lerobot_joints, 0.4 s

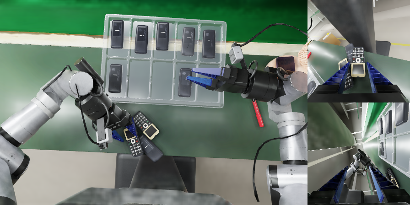R joints -19 -31 7 -63 -126 86 -101, 342 -101 196, 20 98 3, -14 5 -99, 69. L joints -26 40 -45 -84 95 86 -132, 132 90 42, -64 -53 -56, -39 85 -35, 56. Camera 218 5 854, 5 0 -100, 5 -100 0
{"right_j1.pos": -19.2, "right_j2.pos": -30.8, "right_j3.pos": 6.6, "right_j4.pos": -62.8, "right_j5.pos": -126.4, "right_j6.pos": 86.3, "right_j7.pos": -100.6, "right_grip.pos": 67, "left_j1.pos": -26.4, "left_j2.pos": 40.1, "left_j3.pos": -44.7, "left_j4.pos": -83.5, "left_j5.pos": 94.9, "left_j6.pos": 86.1, "left_j7.pos": -131.8, "left_grip.pos": 54}

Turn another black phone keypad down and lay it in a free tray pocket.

{"right_j1.pos": -19.2, "right_j2.pos": -30.8, "right_j3.pos": 6.6, "right_j4.pos": -62.8, "right_j5.pos": -126.4, "right_j6.pos": 86.3, "right_j7.pos": -100.6, "right_grip.pos": 68, "left_j1.pos": -27.1, "left_j2.pos": 37.7, "left_j3.pos": -45.5, "left_j4.pos": -79.3, "left_j5.pos": 93.9, "left_j6.pos": 85.3, "left_j7.pos": -129.7, "left_grip.pos": 54}
